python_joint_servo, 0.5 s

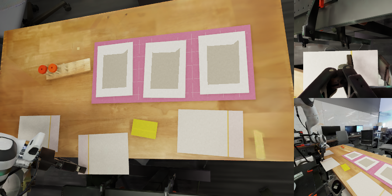R joints 44 39 6 -117 -15 108 66, 261 251 7, -33 -66 -67, -5 72 -69, 37. Camera 425 -196 706, 15 26 -95, 2 -96 -26
arm.servo_j([0.765, 0.674, 0.112, -2.049, -0.262, 1.884, 1.155])
arm.gripper.move(0.037)

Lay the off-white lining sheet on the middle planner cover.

arm.servo_j([0.760, 0.670, 0.110, -2.055, -0.263, 1.893, 1.143])
arm.gripper.move(0.036)
